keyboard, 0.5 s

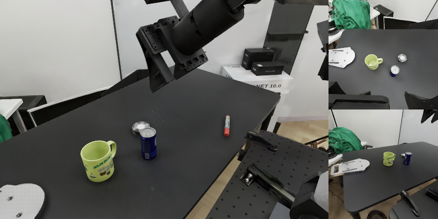R 6 194 399, -56 65 50, 66 -1 76, 74. Camera 540, 0 55 83, 100 0 0

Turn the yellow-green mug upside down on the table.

> a33 f43 w10 k5 e8 l5
